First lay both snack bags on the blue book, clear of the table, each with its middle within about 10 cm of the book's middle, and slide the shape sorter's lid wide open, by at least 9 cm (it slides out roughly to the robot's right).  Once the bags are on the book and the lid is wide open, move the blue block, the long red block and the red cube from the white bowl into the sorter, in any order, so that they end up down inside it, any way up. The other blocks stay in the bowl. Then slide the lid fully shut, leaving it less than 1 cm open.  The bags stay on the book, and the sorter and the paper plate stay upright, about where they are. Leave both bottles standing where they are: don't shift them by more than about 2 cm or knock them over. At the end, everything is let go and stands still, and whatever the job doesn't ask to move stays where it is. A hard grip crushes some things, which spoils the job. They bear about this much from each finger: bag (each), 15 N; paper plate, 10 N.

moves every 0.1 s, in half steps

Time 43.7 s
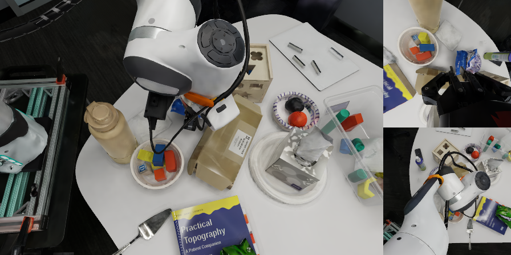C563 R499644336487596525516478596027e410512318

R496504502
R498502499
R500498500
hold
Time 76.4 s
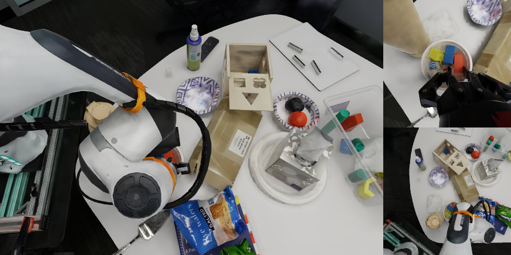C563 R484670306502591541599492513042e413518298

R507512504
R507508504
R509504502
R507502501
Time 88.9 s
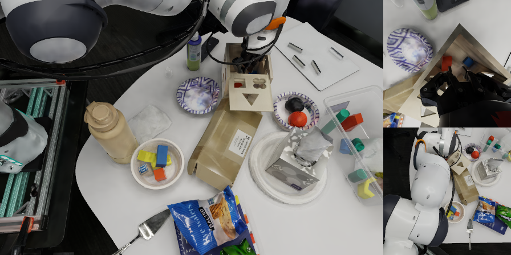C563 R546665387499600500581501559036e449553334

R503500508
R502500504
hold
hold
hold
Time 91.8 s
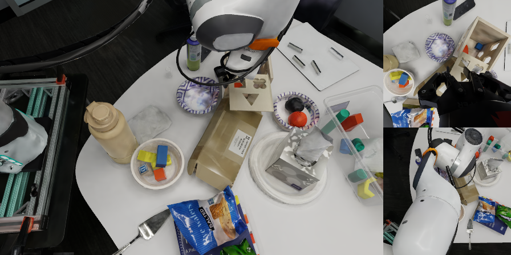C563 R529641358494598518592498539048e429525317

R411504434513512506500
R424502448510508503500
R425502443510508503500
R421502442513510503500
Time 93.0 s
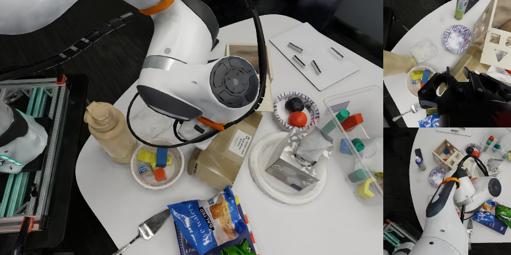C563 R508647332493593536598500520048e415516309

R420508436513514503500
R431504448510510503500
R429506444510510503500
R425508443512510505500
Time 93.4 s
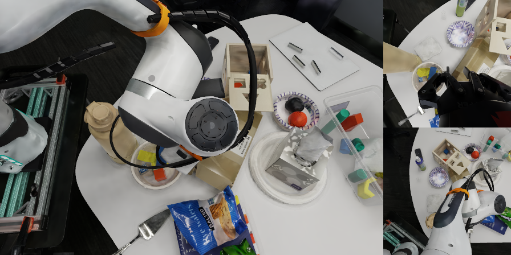C563 R501649322494591541599500513048e412515306

R419508441513510506500
R414514434513512506500
R413516433513512506500
R419516444513512506500
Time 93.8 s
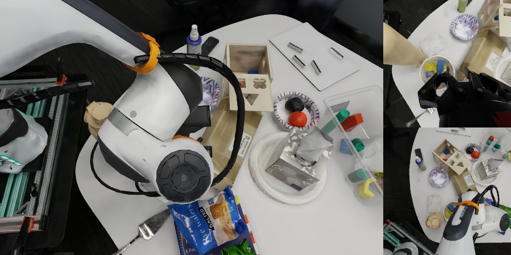C563 R493653311495588546600503506048e410515303

R427518456513510506500
R440520469512508505500
R449520480510506503500
R458522488511504502500
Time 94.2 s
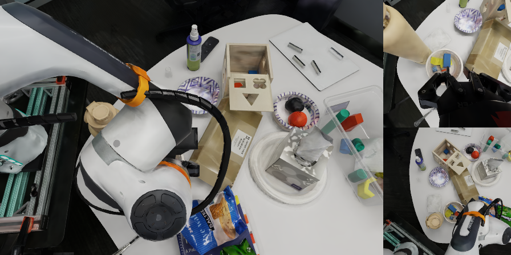C563 R487656304495587549600505501048e409515301

R464520493510504501500
R470514498510502501500
R475514502507500501500
R478514505506500500500
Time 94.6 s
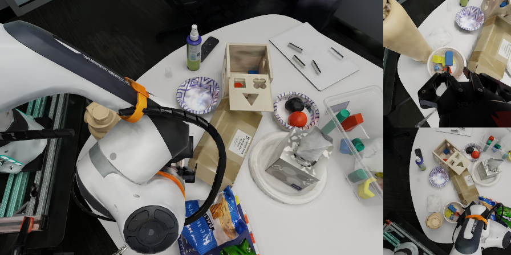C563 R484658303495586551600505500048e410516299

R480516504
R482520503
R483522501
R483520501
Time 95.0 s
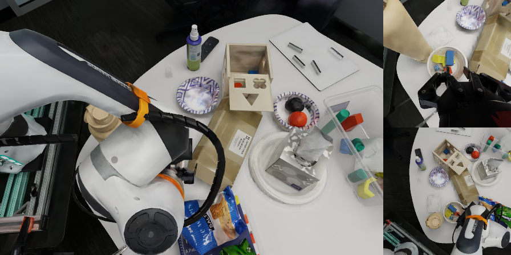C563 R484661303495586552600506500048e411517297

R485514503
R485508503
R486504504
R486502504
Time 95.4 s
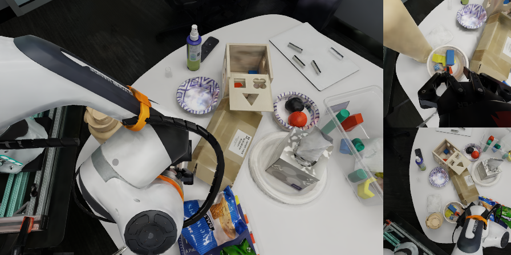C563 R484662303495585552600505501048e411518297

R486502504
R487500502
R492500501
R497498500
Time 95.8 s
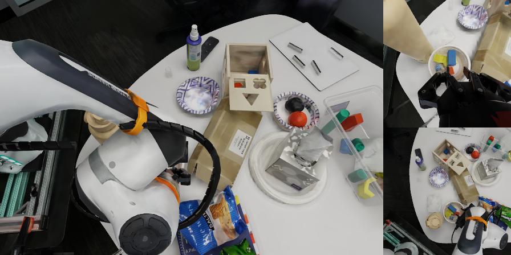C563 R482663303495585553600505501048e411518296

R499496502
R500494503
R500494503
R500494503
R499496502
R499496502
hold
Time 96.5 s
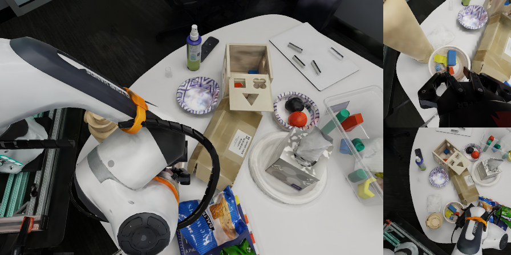C563 R482662303496585553600505501048e411517297

hold
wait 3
R498510514502502504500
R494518529
R495518527
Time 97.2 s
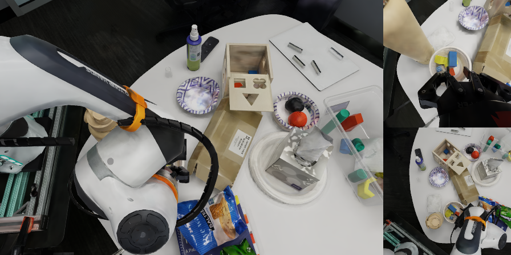C563 R481662305495584553600505501048e410517297

R495526527
R498530524
R500528518
R501530517
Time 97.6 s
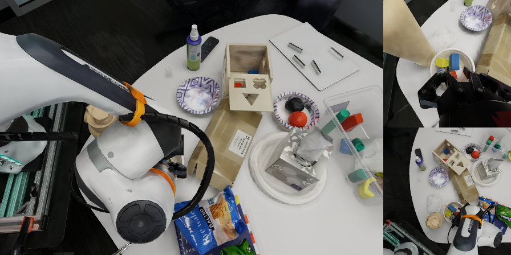C563 R479665308495585553600506501048e411517297

R503530515
R503530515
R504526514
R505526512
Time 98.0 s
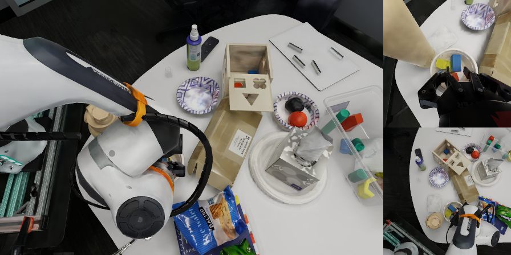C563 R478667309495585553600506500048e412518297

R505526512
R505528515
R505526512
R506522511
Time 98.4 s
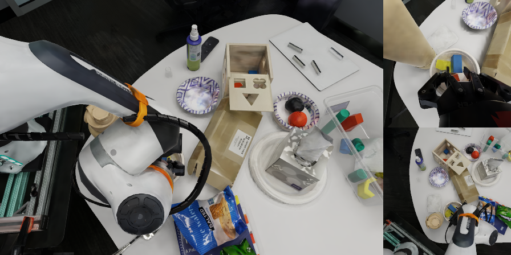C563 R478669310495585553600506500048e413519296

R508518507
R509514505
R509512505
R507512504
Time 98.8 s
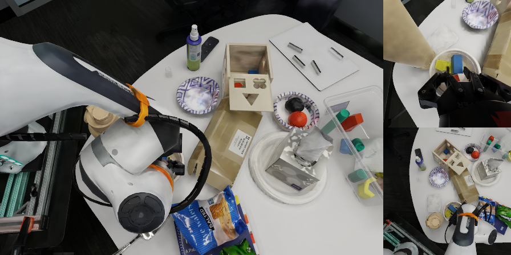C563 R478670311495585553600506500048e413519296

R509508502
R508506499
R505502497
R504500495
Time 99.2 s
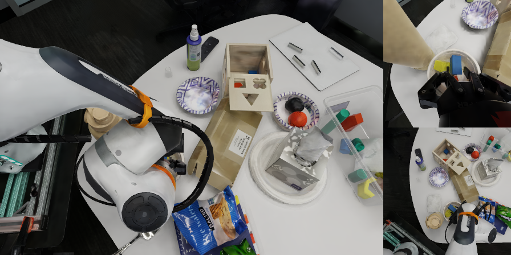C563 R479671312495584553600506500048e415520295

R500500497
R497498497
hold
hold
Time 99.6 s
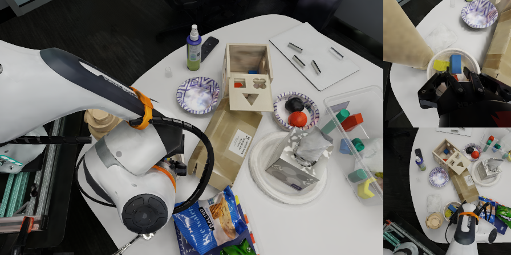C563 R479671311495584553600506500048e415520295

hold
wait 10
R500498500499500502472
R500498500499500502472
R500498500499500502467
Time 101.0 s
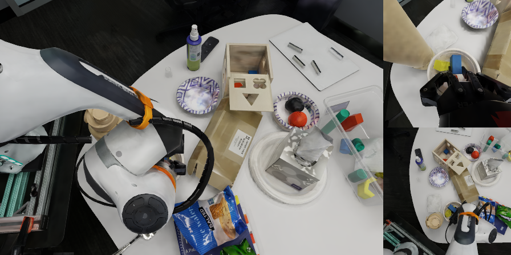C563 R479671311494584553600506500033e415520295

R500498500499500502476
R500498500499500502481
R500500500499500502481
R498500499499500502481
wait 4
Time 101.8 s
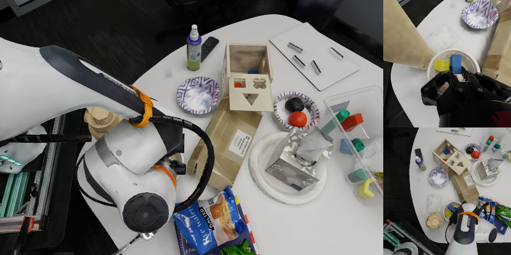C563 R479671311494585553600507500031e415520296

R498484499
R497468500
R497442500
R496424499
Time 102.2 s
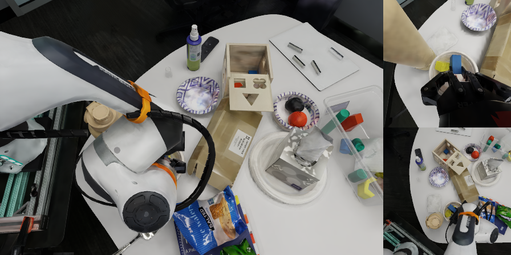C563 R479668311493584553600508501031e413519297

R496408499
R496400499
R494414500
R494430500
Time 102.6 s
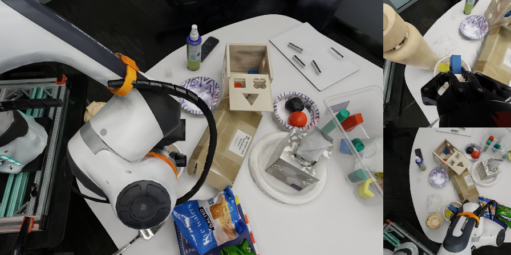C563 R479653311492585552600508502031e406512305

R493460502
R495482503504504498490
R497498503504504498490
R500504503504504498490
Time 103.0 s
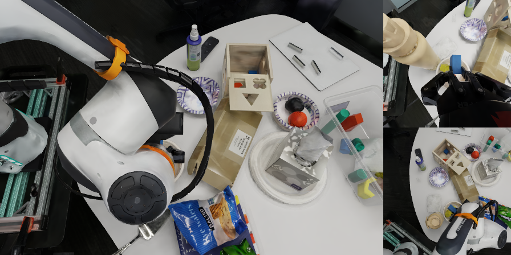C563 R478649311492585551600508502031e402510309

R503504503505504497490
R504502501505504497490
R504502501503504497490
R504502501
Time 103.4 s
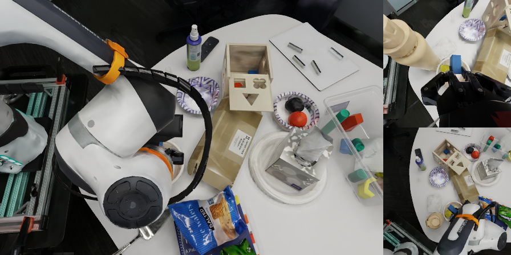C563 R478649311493585553600508499031e402510309

R503504503
R503504503
R504504501
R503504500
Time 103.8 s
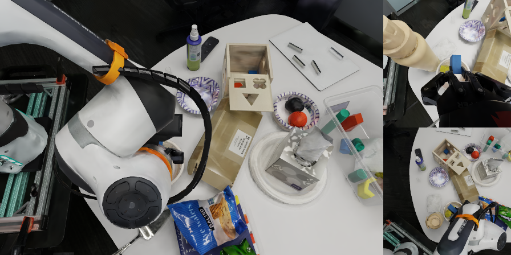C563 R478649311494584553600508500031e402510309

R504504498
R501504498
hold
hold
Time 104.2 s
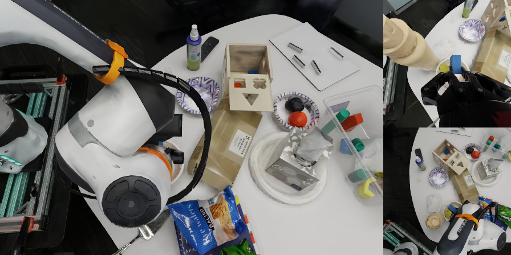C563 R478649311494585553600507500031e402510309

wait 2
R511484509498496499490
R520466520497494497490
R542440544491486495490
R557416562485482493490
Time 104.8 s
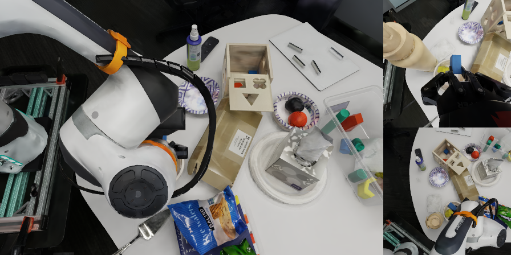C563 R482646314495586551600504504031e402510310

R561412573483480496490
R557418575481482497490
R551430570480482499490
R532452543485488503490
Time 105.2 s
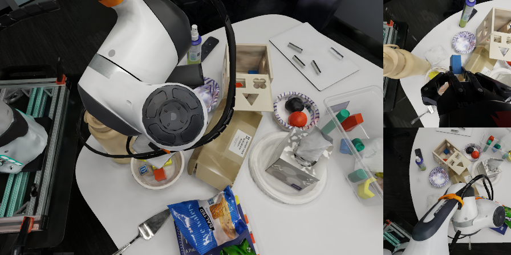C563 R491637325495589545599500513030e400508316

R533462541485490503490
R539466544486490501490
R549466553484486500490
R542474544487490502490
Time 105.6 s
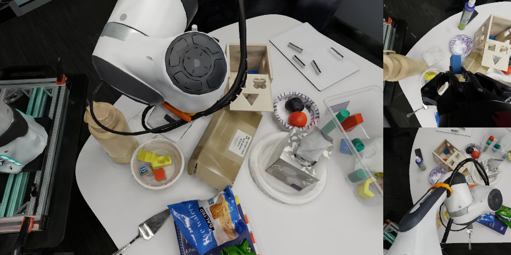C563 R498632333494592538598498521030e400508319

R549480550487490502490
R555486553486490501490
R566488562486488498490
R555492550490492499490
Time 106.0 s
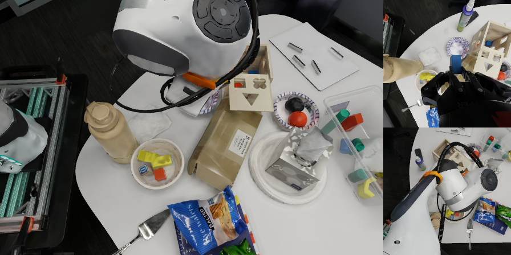C563 R503629340493594533596498527030e403509319

R558496552489490498490
R562498553487490500490
R573498563484488497490
R561498552489492498490
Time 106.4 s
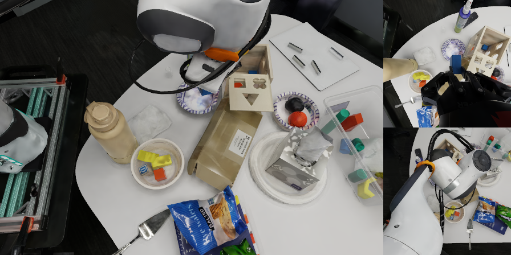C563 R511628350493596526594497534030e409512318

R562500556489492498490
R565500556487492497490
R573498563484490497490
R559500551487492500490
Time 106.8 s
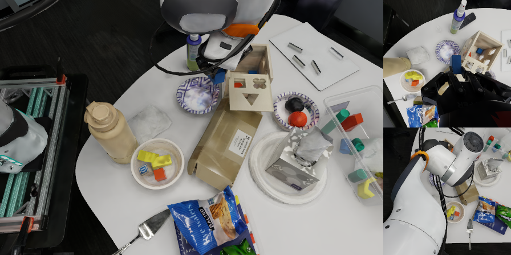C563 R518628357494597522592496540030e415515318

R561500552487492500490
R562500551484490500490
R571500556483490498490
R556500543486492501490
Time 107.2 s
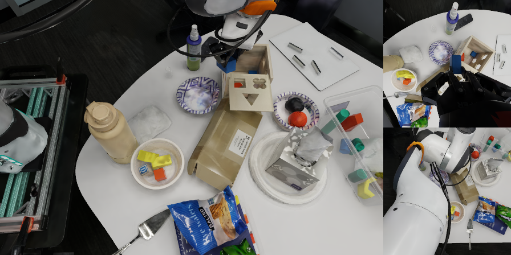C563 R527628368496599516588495547030e423520320

R557500547484492500490
R563500546483492498490
R574498555480490499490
R559500545484494500490
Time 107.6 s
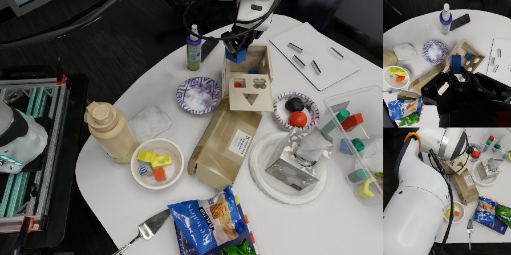C563 R534627376497599511585496553030e430526323

R562512548484494500490
R565522548483492498490
R566526546481492497490
R558548542481494497490
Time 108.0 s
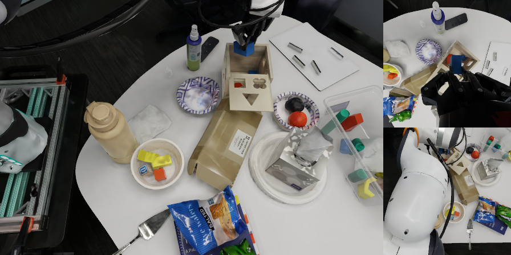C563 R541630384499600507581497559030e438533328

R551568536484496497490
R538560520486500498490
R530568508489502498490
R527570499491504498490
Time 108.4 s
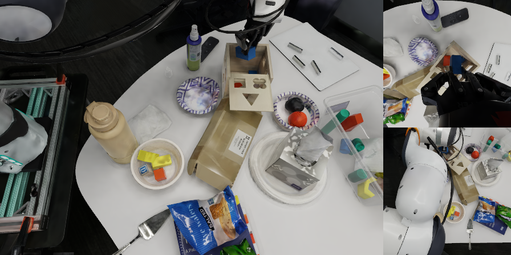C563 R544639388498600504579499561030e443540332

R524578497491504498490
R521580497493504496490
R518562500491504495490
R517554502491504495490
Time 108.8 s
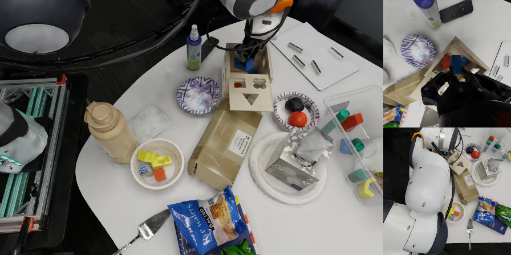C563 R545652388497600504580500561030e446546332

R516544500491504495490
R516538500491504495490
R517534499491502495490
R515526497491502495490
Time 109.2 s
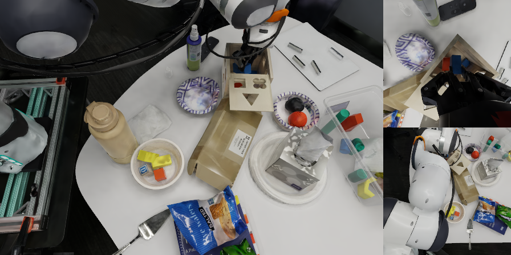C563 R545658388497600504580500560030e448549333

R517522499491502495490
R517518499491502495490
R517518499490502494490
R517518499490502494490
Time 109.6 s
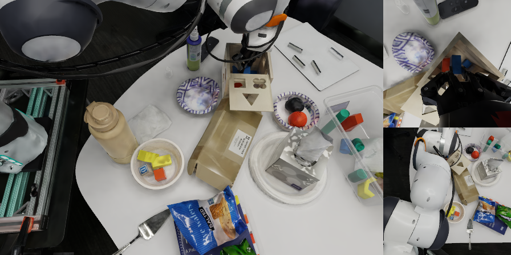C563 R545661388497600504580500561030e449550333

R515520497491504495490
R515516497491504495490
R515510497491504495490
R515504497491502495490
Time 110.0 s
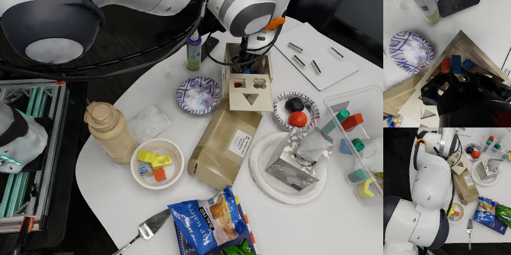C563 R545664388497600504580500560030e449551333

R517500499491502495514
R517500499491502495508
R515500497491502495508
R511502499493502496500
